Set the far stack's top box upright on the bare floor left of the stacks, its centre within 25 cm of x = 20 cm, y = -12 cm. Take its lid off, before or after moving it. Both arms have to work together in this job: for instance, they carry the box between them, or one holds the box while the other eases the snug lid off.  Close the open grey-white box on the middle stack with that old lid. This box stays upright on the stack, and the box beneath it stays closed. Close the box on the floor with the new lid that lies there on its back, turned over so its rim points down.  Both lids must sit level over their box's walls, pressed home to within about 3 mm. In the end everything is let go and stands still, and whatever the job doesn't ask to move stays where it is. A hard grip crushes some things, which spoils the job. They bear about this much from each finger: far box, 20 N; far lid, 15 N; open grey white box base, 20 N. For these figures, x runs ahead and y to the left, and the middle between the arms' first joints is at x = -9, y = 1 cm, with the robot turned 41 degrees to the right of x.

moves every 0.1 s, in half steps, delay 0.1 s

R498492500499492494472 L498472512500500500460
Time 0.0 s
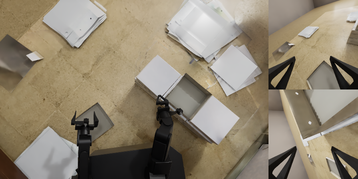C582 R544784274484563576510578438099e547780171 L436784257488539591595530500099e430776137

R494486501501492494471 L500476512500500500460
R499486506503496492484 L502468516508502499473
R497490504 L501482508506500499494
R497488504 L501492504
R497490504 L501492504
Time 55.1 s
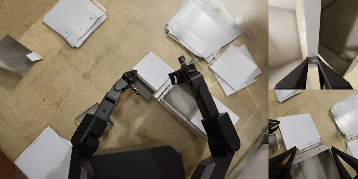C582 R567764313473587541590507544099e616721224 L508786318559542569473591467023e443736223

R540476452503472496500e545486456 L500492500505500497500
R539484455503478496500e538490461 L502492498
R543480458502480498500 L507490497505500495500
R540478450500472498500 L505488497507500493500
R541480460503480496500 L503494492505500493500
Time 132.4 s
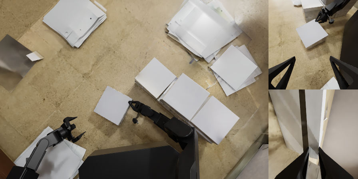C582 R499829275419538544463408512024e571747231 L427798238562567541555500416099e373718163

R503502492
R503500494
R503500494
hold
hold
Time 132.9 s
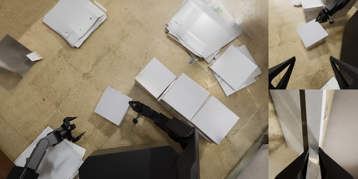C582 R499828274419538544464408512024e572747231 L427798238562567541555500416099e373718163

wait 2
R502500498
R507500497
R507500497
R505502497
hold
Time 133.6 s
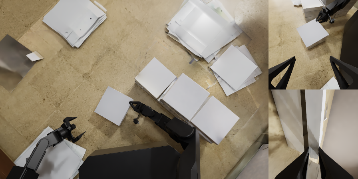C582 R500828274418538544464408512024e573747231 L427798238562567541555500416099e373718163

hold
R503504496
R503508496
R505512497
R502512498502500502490
R502514500
R506516503
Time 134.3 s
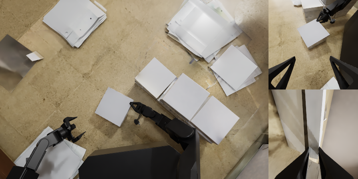C582 R501829273417536543465407511024e573748230 L427798238562567541555500416099e373718163

R497510504502502502490
R495512503501502504490
R496516501501502504490
R495514503501502504490
R496512501
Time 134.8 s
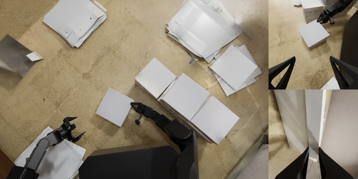C582 R502831273416533543468406509024e571751228 L427798238562567541555500416099e373718163

R496510501
R496508501
R494508501
R494508501
R494508501
R494508501
R494508501
R494508501
R494508501
R496508501
R494508501
R494508501
R494508501 L524510516498500502500
R494508501 L546522531497500504500
R494508501 L570522543498502502500
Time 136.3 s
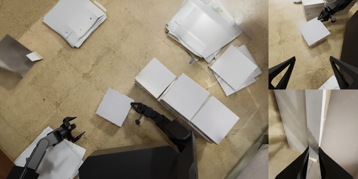C582 R502831273415532543469405508024e570752227 L428800238559570540555501417099e374720164

R494508501 L578522546496502501500
R494508501 L566512555500500502500
R494508501 L556512557499498504500
R494508501 L555518553497498506500
R494508501 L558520554497500506500
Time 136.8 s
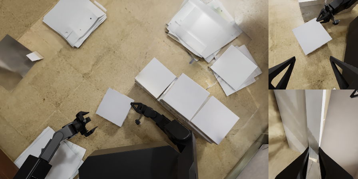C582 R502831273415532543469405508024e570752227 L445806246557574536554499416099e381730174

R494508501 L558518556497500504500
R494508501 L558518558499498504500
R494508501 L554520555497498506500
R494508501 L557520553497500506500
R494508501 L556518557499498506500
